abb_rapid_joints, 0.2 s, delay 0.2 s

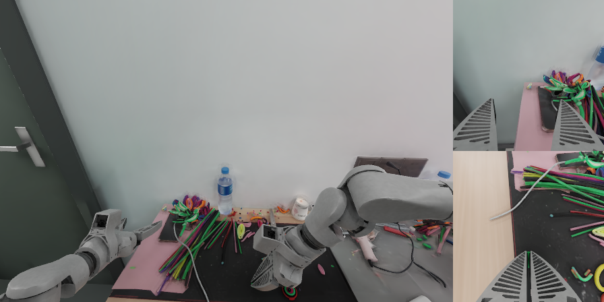R joints 20 -71 -86 -146 65 -62 9, 330 -60 48, 8 41 -91, 98 -19 0, 3. L joints 82 11 -22 -145 -16 53 -13, 500 320 96, 88 -8 -47, -9 -100 0, 119. Base. Camera 42 27 615, 89 0 -46, 0 -100 0
T_ROB_R: MoveAbsJ [20.3,-71.3,-86.3,-145.9,65.4,-61.6,9.4], vmax, fine, tool0;
T_ROB_R: g_MoveTo 3.4;
T_ROB_L: MoveAbsJ [82.0,11.2,-21.9,-144.7,-15.9,53.0,-13.0], vmax, fine, tool0;
T_ROB_L: g_MoveTo 118.6;
Set_base [0.0,0.0,0.0];

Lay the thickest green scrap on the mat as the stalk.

T_ROB_R: MoveAbsJ [22.0,-71.1,-88.1,-147.1,66.5,-61.5,8.2], vmax, fine, tool0;
T_ROB_R: g_MoveTo 1.1;
T_ROB_L: g_MoveTo 118.5;
